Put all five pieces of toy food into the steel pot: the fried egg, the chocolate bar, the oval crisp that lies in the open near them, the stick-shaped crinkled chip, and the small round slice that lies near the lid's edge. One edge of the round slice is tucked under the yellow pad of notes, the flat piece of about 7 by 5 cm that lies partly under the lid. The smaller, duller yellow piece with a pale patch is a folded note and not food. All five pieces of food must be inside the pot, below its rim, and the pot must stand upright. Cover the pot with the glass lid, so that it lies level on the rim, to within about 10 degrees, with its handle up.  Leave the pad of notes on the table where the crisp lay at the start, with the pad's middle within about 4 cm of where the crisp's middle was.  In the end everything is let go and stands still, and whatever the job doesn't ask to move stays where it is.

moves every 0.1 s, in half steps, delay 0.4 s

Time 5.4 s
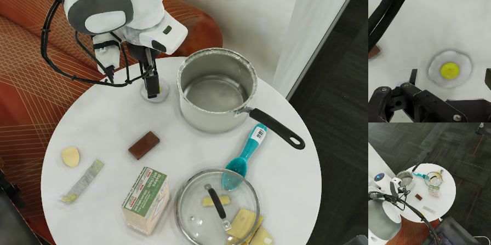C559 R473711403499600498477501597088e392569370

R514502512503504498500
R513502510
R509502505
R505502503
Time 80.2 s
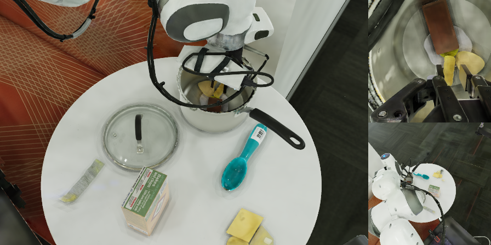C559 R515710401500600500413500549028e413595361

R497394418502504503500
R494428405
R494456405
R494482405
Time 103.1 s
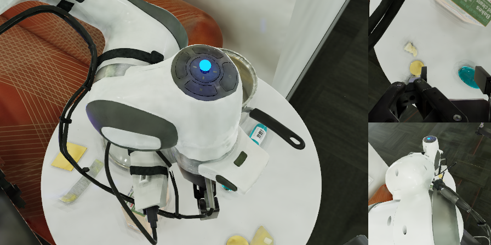C559 R502680323502600502488498599066e396560336

R563592461495530504500
R554584465497524505500
R545582470495518504500
R537574476495512504500
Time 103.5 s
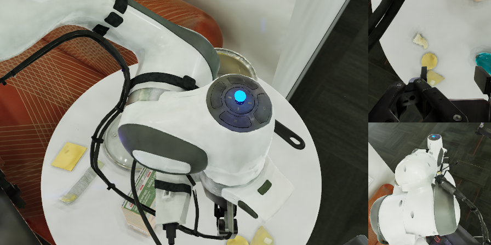C559 R511686316502600502503498600066e405569334

R529568482495510504500
R526562485497508502500
R525556486497508502500
R522548486496508501500
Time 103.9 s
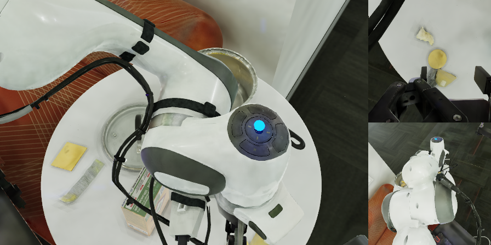C559 R516695314501600502510498599066e410577334

R522544486496506501500
R520542487497506500500
R520542487497506500500
R520544487497506500500
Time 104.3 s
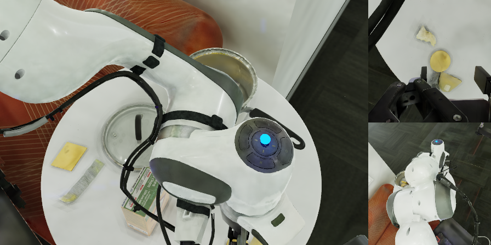C559 R517701313500600502512498599066e413582334

R521540488497506500500
R520534490496506498500
R520528490496506498500
R518524491496506498500
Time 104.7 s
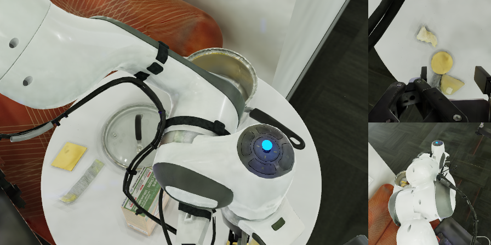C559 R517704313499600502513498599066e414584334

R518524491496506498500
R518524491496504498500
R515522490
R512518493
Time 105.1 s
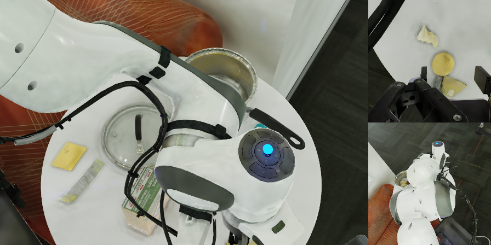C559 R517706312499600502513498599066e415586333

R508510494
R505502496
R500496497
R499494498
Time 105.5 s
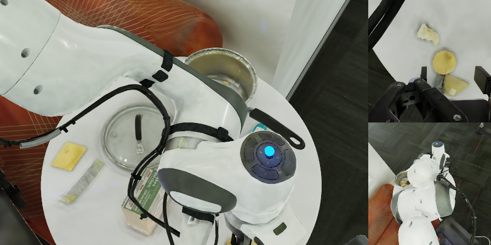C559 R519709312500600501515499599066e416588333

R496494498
R494496499
R493496501
R494496502
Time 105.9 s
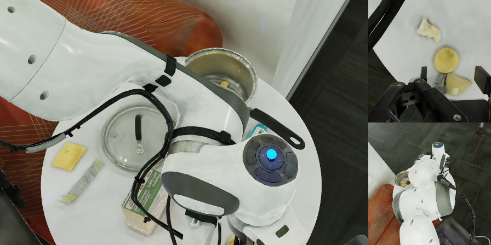C559 R520709311500600500515500599066e417589333

R494496502
R494496502
R494496502
R494514502501504502500
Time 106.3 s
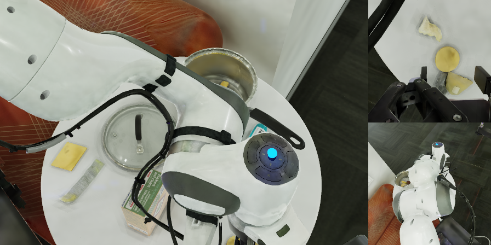C559 R521709311500600500515500599066e417589333

R494528502501506502500
R494540502501508502500
R496546501500508500500
R499546498500506500500
R504542499
R507536499500506497500
R512532499500506497500
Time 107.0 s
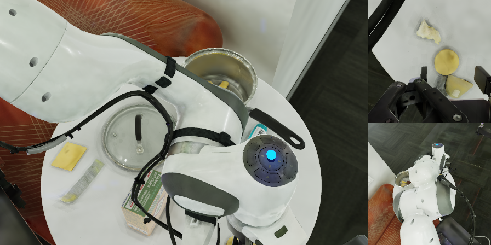C559 R519712311499600500518500598066e417590333

R513532500500506497500
R516532500502504496500
R517526499
R517522499
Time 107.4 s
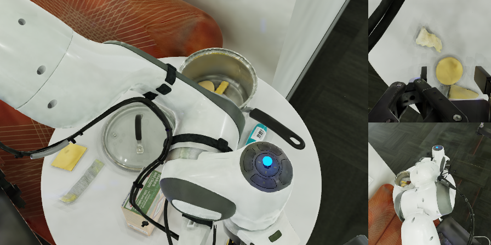C559 R518716311498600500520501598066e418592333

R517516499
R518514501
R517512502
R517512502
